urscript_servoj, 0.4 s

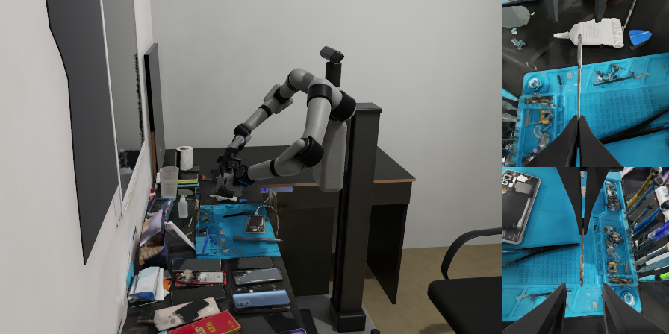R joints -28 66 -55 -113 12 -2 -34, 396 -88 132, 19 74 -65, 97 -3 24, 30. L joints -34 47 -63 -101 9 2 -32, 406 0 97, 12 -74 -66, -97 4 -23, 1. Camera 499 1796 872, -10 -93 -34, -99 11 0
servoj([-0.4909, 1.1442, -0.9513, -1.9765, 0.2159, -0.0403, -0.5898]) # right
rq_move(170) # right
servoj([-0.5922, 0.8145, -1.1036, -1.7609, 0.1492, 0.0390, -0.5627]) # left
rq_move(251) # left

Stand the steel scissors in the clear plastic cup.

servoj([-0.4744, 1.0767, -0.9536, -1.9402, 0.1853, -0.0152, -0.5861]) # right
rq_move(167) # right
servoj([-0.5916, 0.8145, -1.1036, -1.7604, 0.1492, 0.0355, -0.5630]) # left
rq_move(255) # left
